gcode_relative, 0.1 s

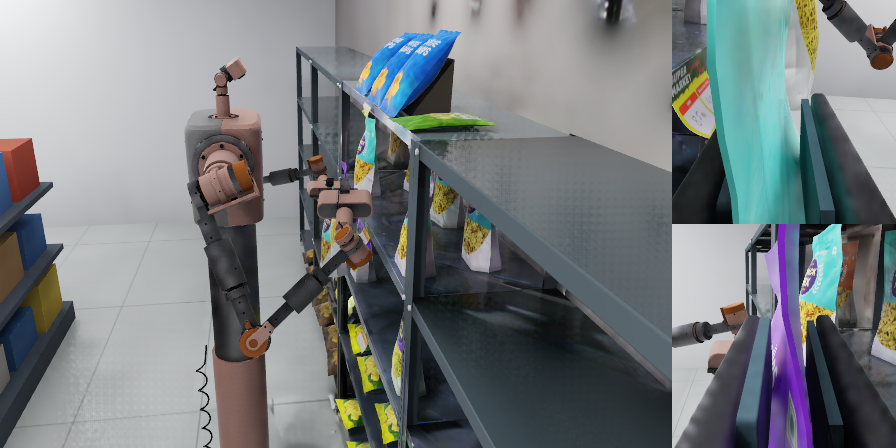R 341 -142 173, 16 97 16, 98 -17 3, 10. L 347 197 22, 1 -100 0, -100 -1 6, 11. Camera 87 -1768 654, 13 93 -34, 99 -14 0

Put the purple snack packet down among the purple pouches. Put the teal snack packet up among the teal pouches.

T1 G91 G1 X-0.5 Y0.2 Z-6.3 A-0.2 B0.3 C0.3 S0.0
T2 G91 G1 X0.4 Y-0.3 Z5.3 A0.0 B0.0 C0.0 S0.0
